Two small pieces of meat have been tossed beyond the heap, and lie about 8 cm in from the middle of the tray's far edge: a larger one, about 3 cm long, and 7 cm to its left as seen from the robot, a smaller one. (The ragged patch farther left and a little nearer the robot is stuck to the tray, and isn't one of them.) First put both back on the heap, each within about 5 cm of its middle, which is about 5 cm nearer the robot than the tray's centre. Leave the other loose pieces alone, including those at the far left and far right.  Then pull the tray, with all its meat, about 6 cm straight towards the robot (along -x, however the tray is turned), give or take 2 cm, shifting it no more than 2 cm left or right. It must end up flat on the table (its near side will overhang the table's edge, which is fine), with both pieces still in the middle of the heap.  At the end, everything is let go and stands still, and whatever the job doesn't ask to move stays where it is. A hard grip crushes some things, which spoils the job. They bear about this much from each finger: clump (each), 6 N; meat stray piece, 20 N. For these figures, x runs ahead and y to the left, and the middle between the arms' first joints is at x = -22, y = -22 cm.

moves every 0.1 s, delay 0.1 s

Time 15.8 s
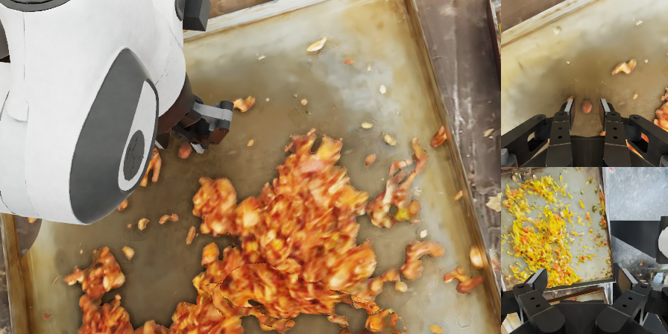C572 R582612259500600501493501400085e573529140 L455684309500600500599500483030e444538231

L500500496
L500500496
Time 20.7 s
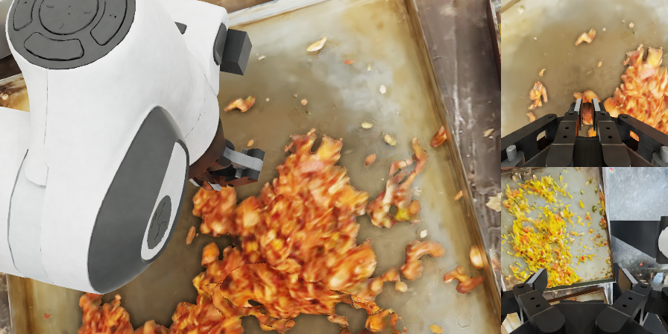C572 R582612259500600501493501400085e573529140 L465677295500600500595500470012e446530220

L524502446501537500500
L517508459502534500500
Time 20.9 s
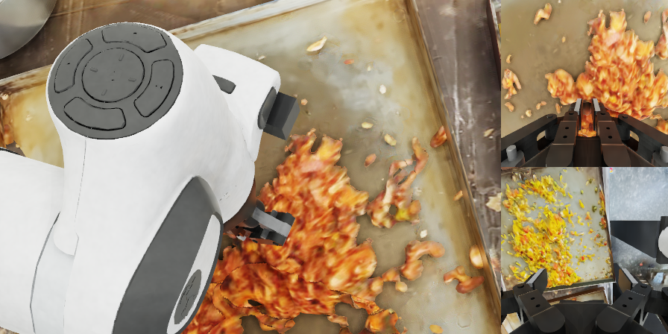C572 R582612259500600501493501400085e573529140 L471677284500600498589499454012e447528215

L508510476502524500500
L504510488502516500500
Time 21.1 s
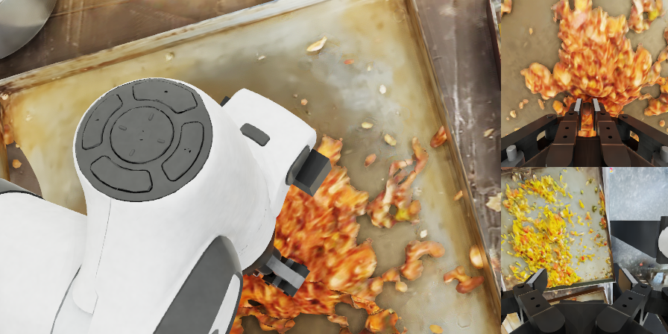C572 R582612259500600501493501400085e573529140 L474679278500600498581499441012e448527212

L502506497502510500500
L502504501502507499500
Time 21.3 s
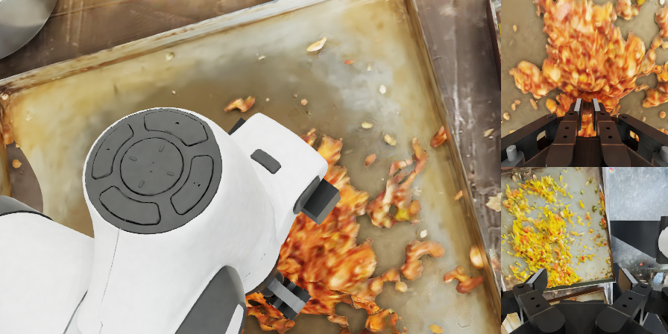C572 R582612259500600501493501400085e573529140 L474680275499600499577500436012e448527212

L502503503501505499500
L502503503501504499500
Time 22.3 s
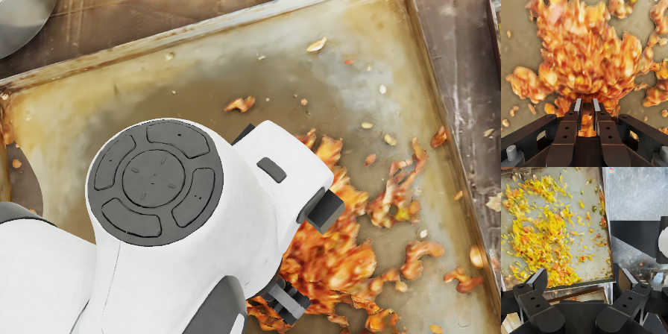C572 R582612259500600501493501400085e573529140 L475681275500600500573500432012e448528213

hold
hold
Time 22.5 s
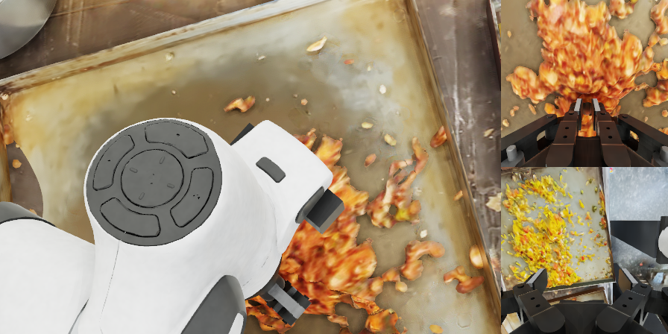C572 R582612259500600501493501400085e573529140 L475681275500600500573500432012e448528213

hold
hold
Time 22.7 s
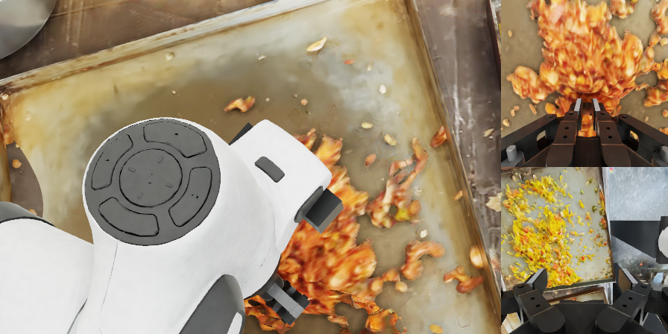C572 R582612259500600501493501400085e573529140 L474681275500600500573500432012e448528213

L500499501500500500521
L500499501500500500521
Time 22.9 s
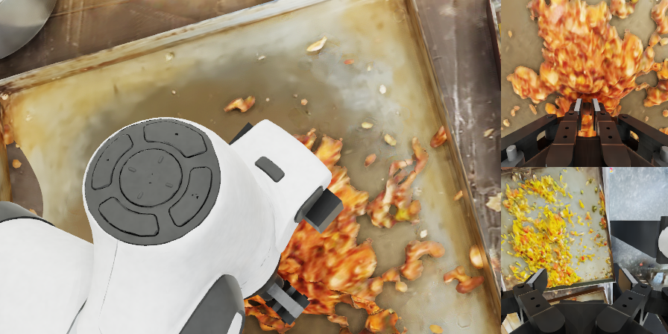C572 R582612259500600501493501400085e573529140 L474681275500600500573500432014e448528213

L499492507500500500518
L498484512500500501509
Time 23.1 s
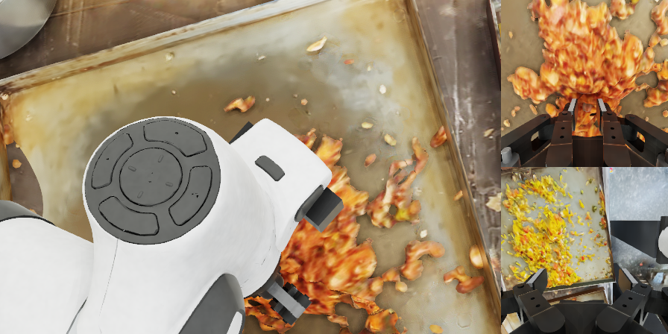C572 R582612259500600501493501400085e573529140 L474681276501600500573500432027e448528213

L495481536500504501500
L491479556499508501500
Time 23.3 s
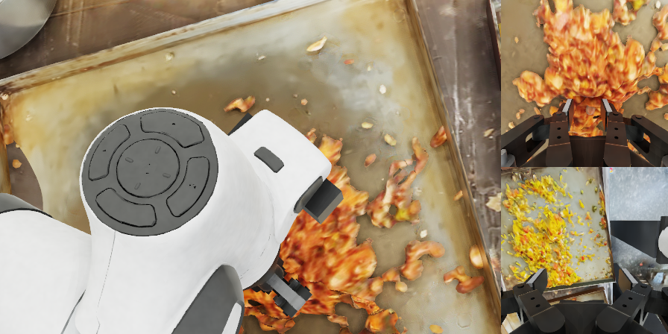C572 R582612259500600501493501400085e573529140 L475680278501600501573500432033e448528214

L488484574498516501500
L487492583497521501500
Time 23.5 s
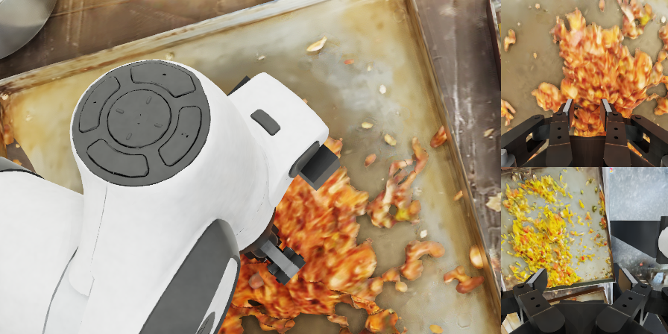C572 R582612259500600501493501400085e573529140 L474676287501600503569501428033e447528215

L488506580497526501500
L490516574496528501500
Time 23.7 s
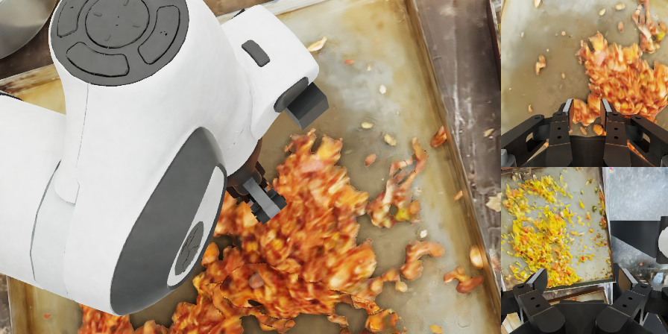C572 R582612259500600501493501400085e573529140 L471673303501600504558503419033e445531221

L493527557496526501500
L496533543496523501500
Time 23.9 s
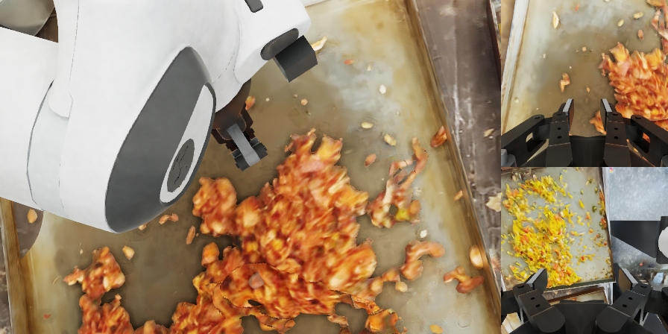C572 R582612259500600501493501400085e573529140 L469675313501600504546503411033e444535228

L499531526496516501500
L501526513496510501500
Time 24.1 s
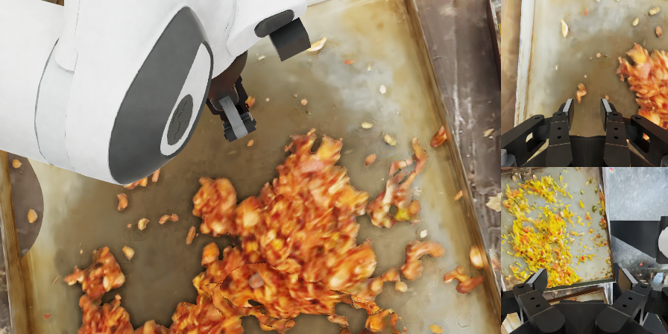C572 R582612259500600501493501400085e573529140 L469679317501600503539502408033e444539232

L502515506497506502500
L501505503498503502500
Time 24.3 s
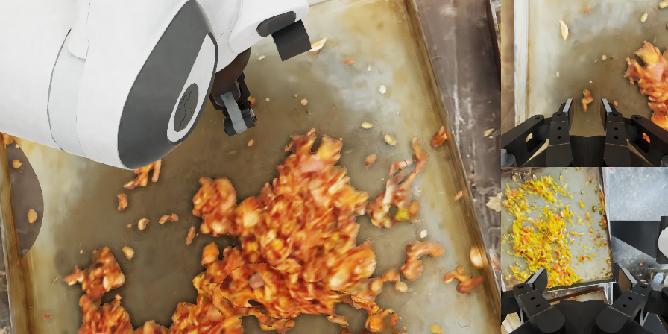C572 R582612259500600501493501400085e573529140 L469683319502600502534501406033e443542236

hold
L500497500
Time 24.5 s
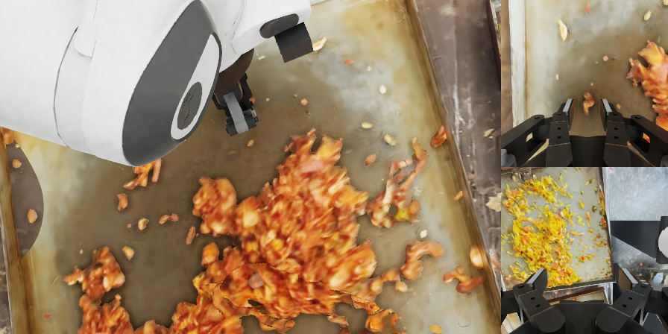C572 R582612259500600501493501400085e573529140 L469685319501600501533501406033e443543238

L500497499
L500498498
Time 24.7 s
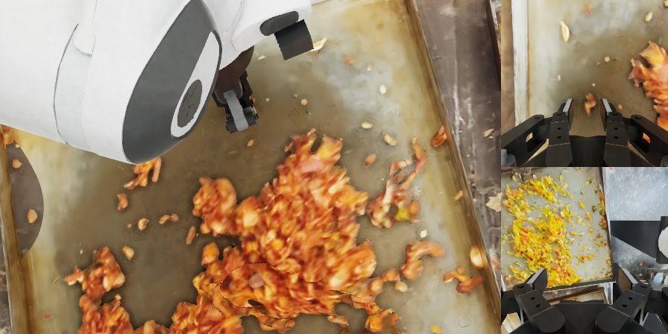C572 R582612259500600501493501400085e573529140 L469684320501600502533501406033e443543238

L500498497
L500498498
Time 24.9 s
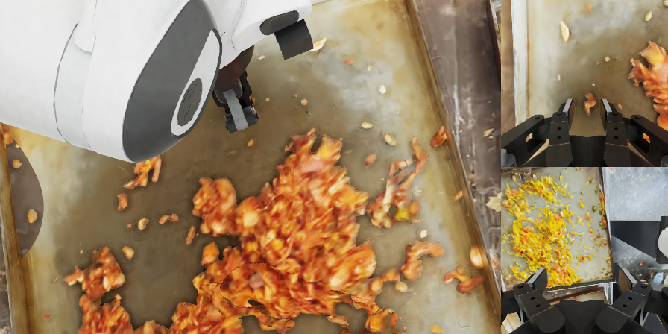C572 R582612259500600501493501400085e573529140 L469684320501600501533501406033e443543238

L500498498
hold
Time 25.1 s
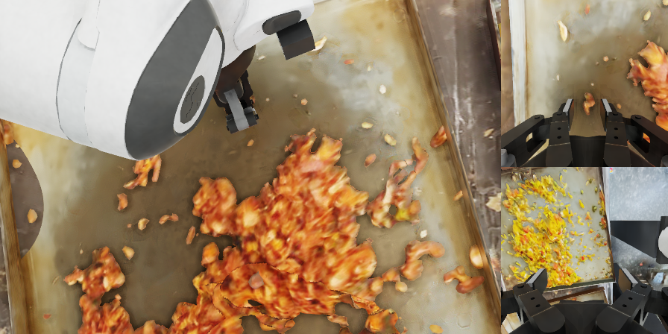C572 R582612259500600501493501400085e573529140 L469684319500600500532500405033e444543238

hold
hold
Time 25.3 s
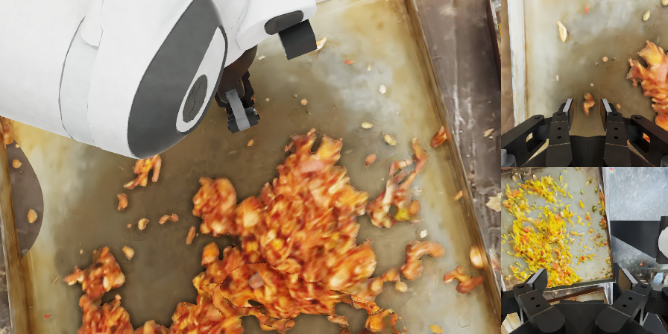C572 R582612259500600501493501400085e573529140 L469684319500600500532500405033e444543238

hold
hold
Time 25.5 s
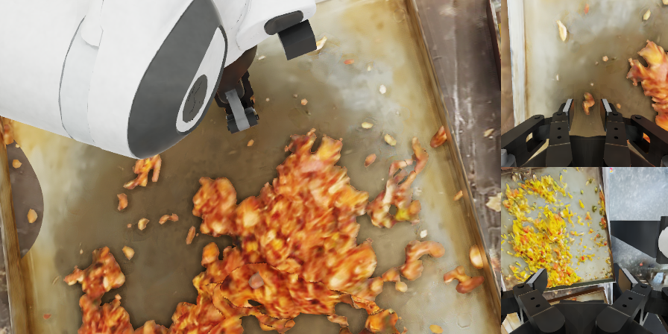C572 R582612259500600501493501400085e573529140 L469684319500600500532500405033e444543237

hold
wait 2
L501503498
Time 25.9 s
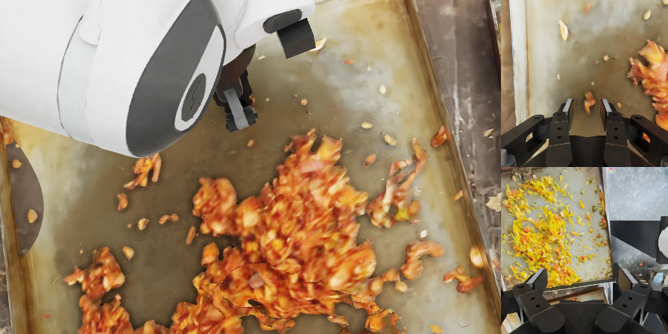C572 R582612259500600501493501400085e573529140 L469684320500600500532500405033e444543237

L502507497
L502509497
L502510497500501499500
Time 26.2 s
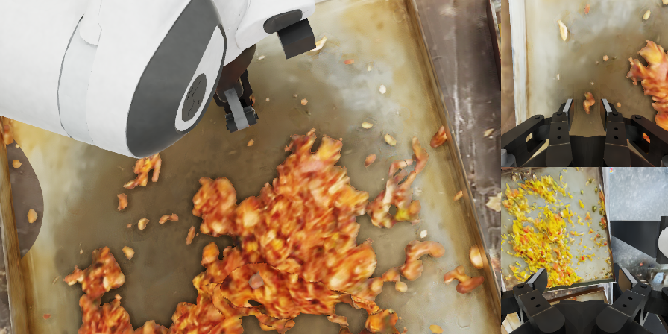C572 R582612259500600501493501400085e573529140 L469684319500600500532500405033e444543237

L502510499
L502510500
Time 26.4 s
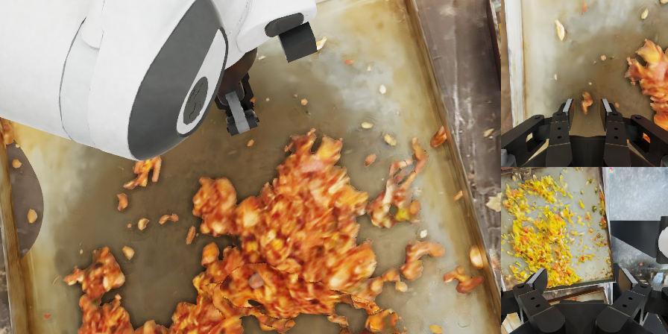C572 R582612259500600501493501400085e573529140 L469684319499600500532500405033e444543237

L502509501
L502509502
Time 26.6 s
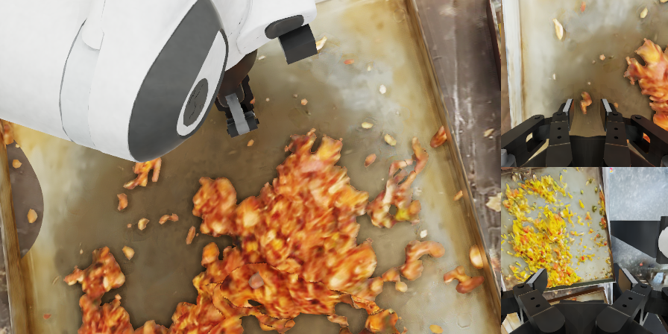C572 R582612259500600501493501400085e573529140 L469685318499600499532500405033e444543237

L502508502
L502508502
L502507503
L502506504
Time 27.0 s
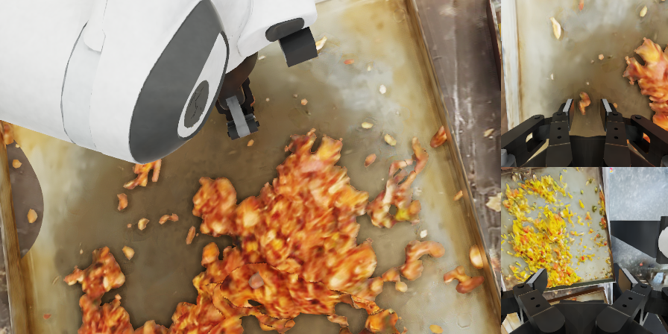C572 R582612259500600501493501400085e573529140 L469686318500600499532499405033e444543238

L501504504
L500501503
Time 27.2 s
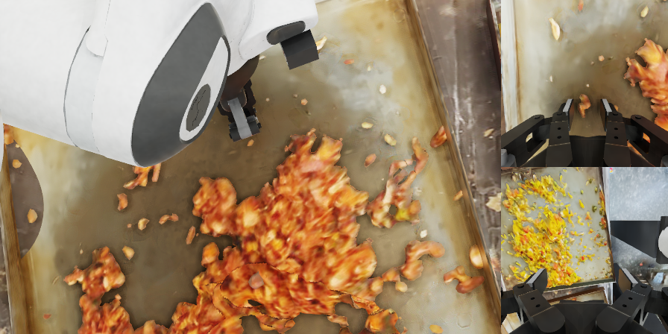C572 R582612259500600501493501400085e573529140 L469687318500600499531499405033e444544238

L500499503
L499498502
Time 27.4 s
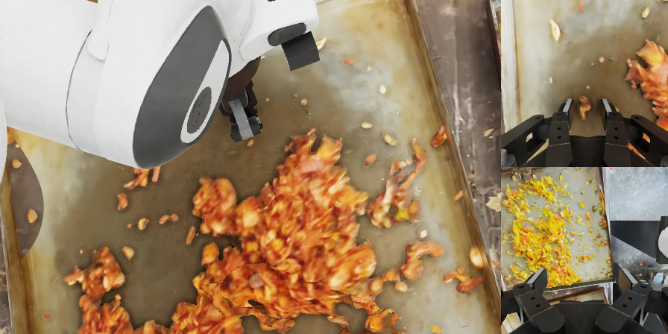C572 R582612259500600501493501400085e573529140 L470687318500600500531500405033e444544239

L499498502
hold
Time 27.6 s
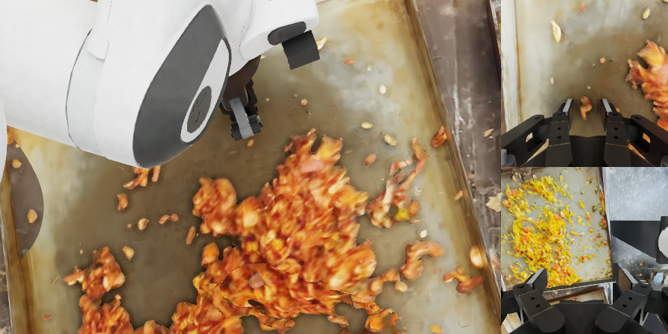C572 R582612259500600501493501400085e573529140 L470687319500600500531500405033e444544239

hold
hold
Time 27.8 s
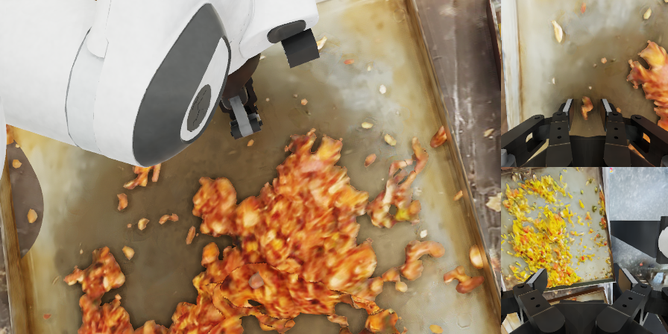C572 R582612259500600501493501400085e573529140 L470687319500600500531500405033e444544239

hold
L499500499499500500483
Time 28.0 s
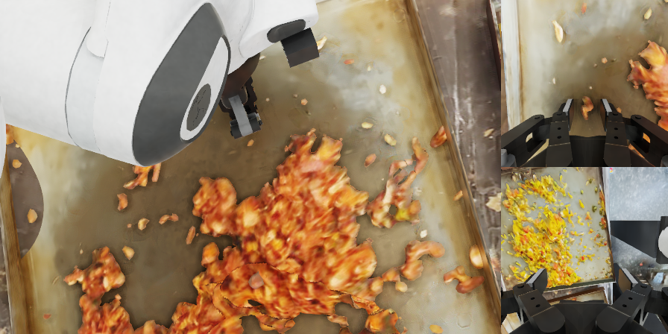C572 R582612259500600501493501400085e573529140 L470687319500600500531500405033e444544239

L499500499499500500483
L499500499499499500486
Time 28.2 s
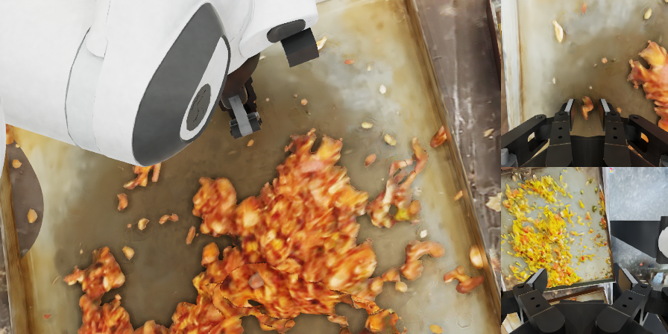C572 R582612259500600501493501400085e573529140 L470687319500600500531500405021e444544239

L500499499499499500495
L500491497
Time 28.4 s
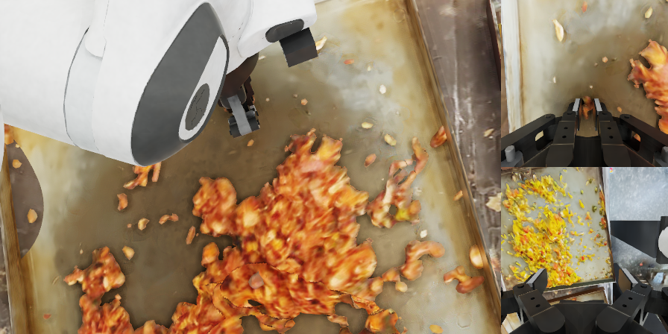C572 R582612259500600501493501400085e573529140 L469687319500600500531500405015e444544239

L501483496
L500470479
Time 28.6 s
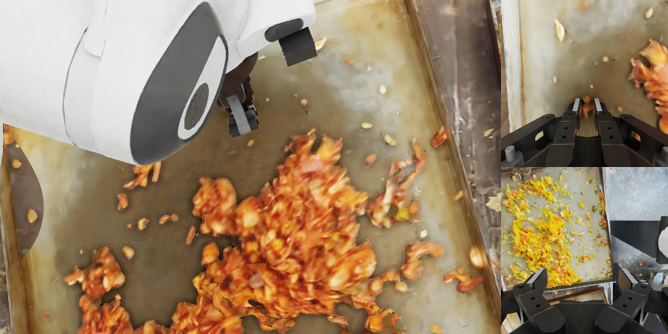C572 R582612259500600501493501400085e573529140 L469686319500600501532500405015e444544238

L500458462
L499461437
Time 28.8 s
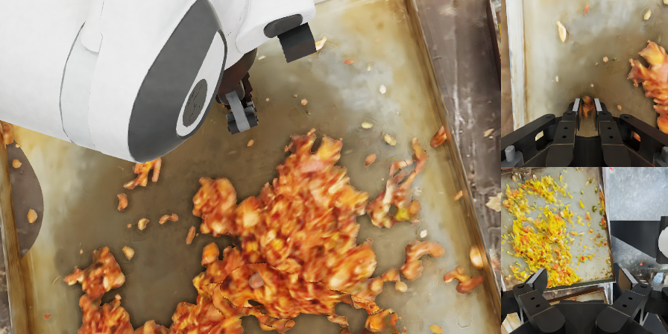C572 R582612259500600501493501400085e573529140 L469684319501600501532501405015e444542237

L497468418499501501500
L495480407
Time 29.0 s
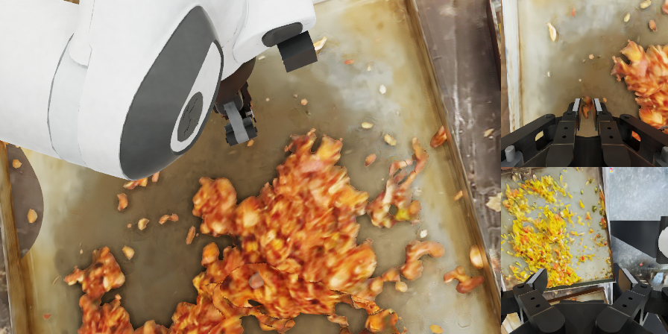C572 R582612259500600501493501400085e573529140 L470679313501600500532500405015e444538231

L494487405
L494494414
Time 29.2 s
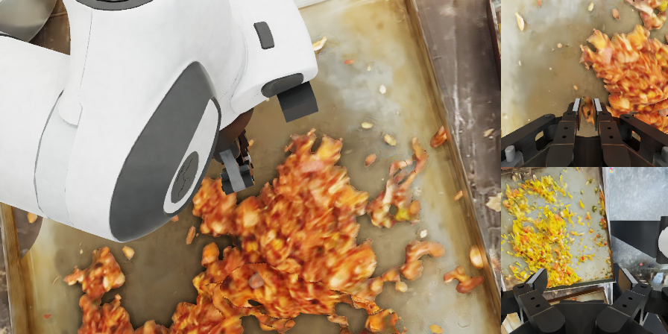C572 R582612259500600501493501400085e573529140 L470677301500600498531499405015e444533224

L494498424502500500500
L494503441
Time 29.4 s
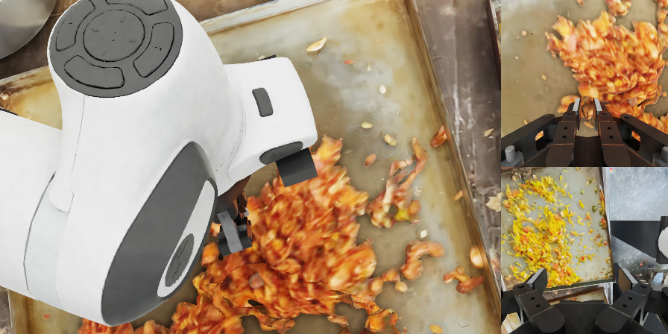C572 R582612259500600501493501400085e573529140 L469677289500600498530498405015e445529217

L496507454
L498508470
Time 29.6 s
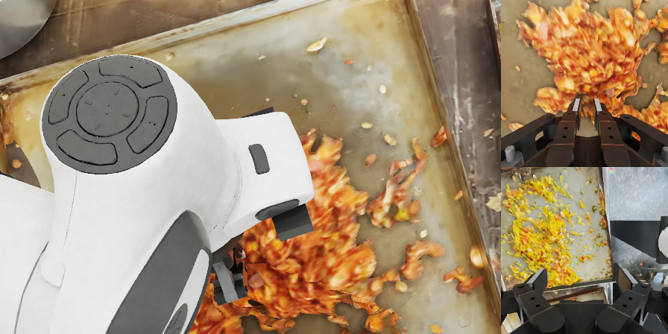C572 R582612259500600501493501400085e573529140 L468679280499600498529498404015e445527214

L500508481502500499500
L501504490
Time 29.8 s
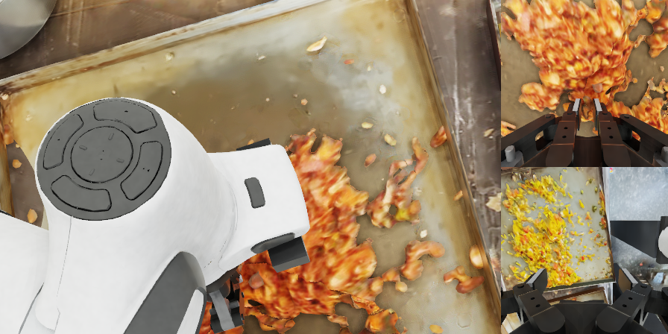C572 R582612259500600501493501400085e573529140 L467681275500600498529498404015e445527213

L501501494
L502500496
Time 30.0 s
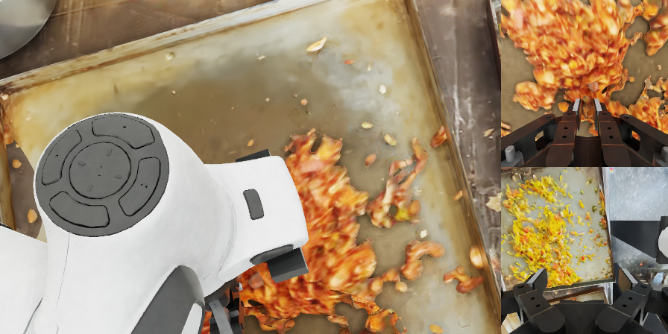C572 R582612259500600501493501400085e573529140 L467681275500600498529498404015e445527213

L502500497
L501500496
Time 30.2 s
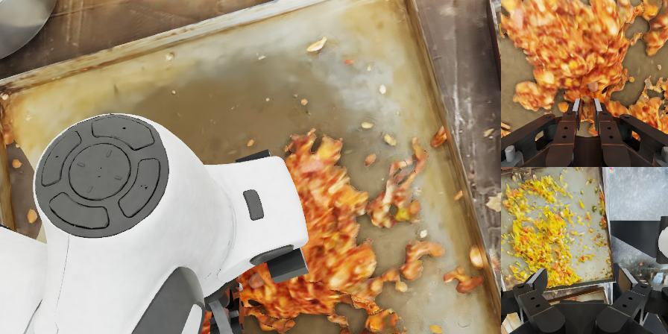C572 R582612259500600501493501400085e573529140 L467681275500600498529498404015e445527213

L501500496
L501500496
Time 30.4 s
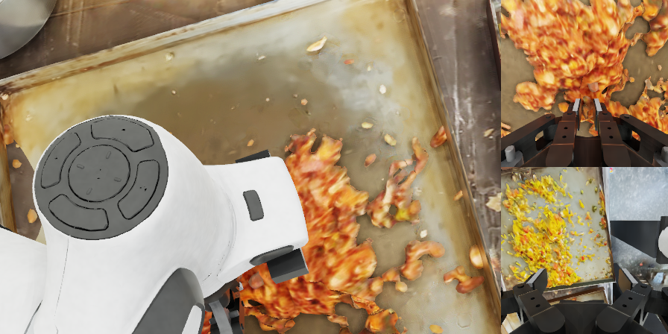C572 R582612259500600501493501400085e573529140 L467681275500600499529499404015e445527213

L501500497
L501499498
